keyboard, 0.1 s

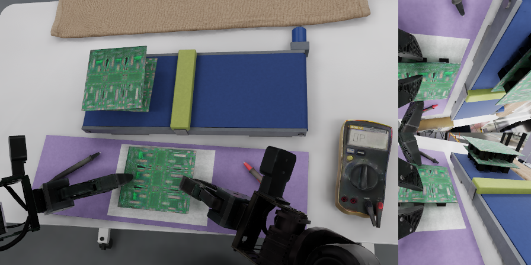R -138 714 169, -66 56 50, 61 79 -7, 25. L -275 717 180, 76 56 34, 61 -79 -6, 25. Camera 752, -16 92 35, 99 17 0

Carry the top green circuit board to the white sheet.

R> d12 r9 s1 L> a13 r9 w2
